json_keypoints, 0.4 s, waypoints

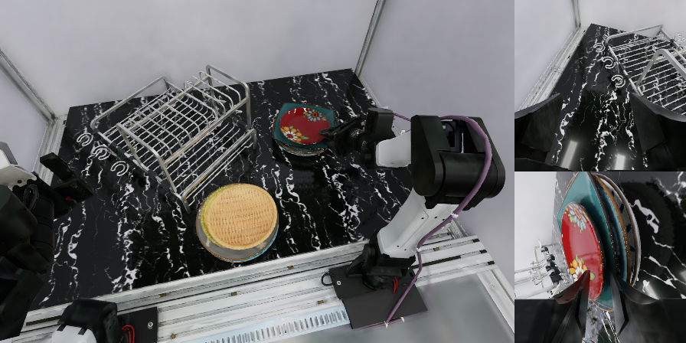R 405 -320 70, 86 14 -50, -42 -38 -82, 23. L 230 324 282, 95 26 -15, 28 -95 10, 87. Camera -120 2 716, 56 -11 -82, -20 -98 0
{"right": {"points": [302.5, -336.4, 130.0, 414.2, -311.5, 88.0, 396.3, -327.8, 52.7]}, "left": {"points": [115.8, 292.7, 299.9, 245.1, 273.3, 286.8, 215.1, 375.3, 276.3]}}

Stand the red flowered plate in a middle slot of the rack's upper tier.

{"right": {"points": [307.8, -335.1, 128.7, 420.0, -312.8, 86.7, 402.2, -329.1, 51.9]}, "left": {"points": [115.8, 292.7, 299.9, 245.0, 273.4, 286.9, 215.1, 375.3, 276.4]}}
